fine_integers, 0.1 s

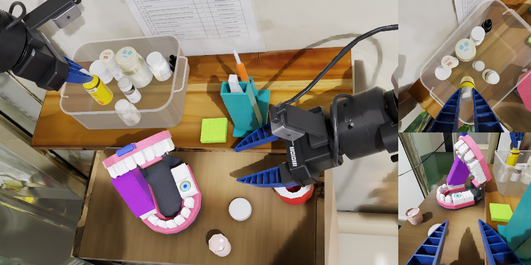R 432 -28 25, -19 93 -31, 98 20 0, 50. L 558 258 112, 25 -24 -94, -69 -72 1, 18. Camera 151 -195 717, 42 31 -85, 14 -95 -28
43154,-2797,2473,-12623,-15460,-9145,4978,55773,25764,11167,27526,-10968,4875,1848

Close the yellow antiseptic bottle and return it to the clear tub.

43152,-2784,2467,-12637,-15451,-9143,5048,55686,25897,10083,27529,-10934,4780,0
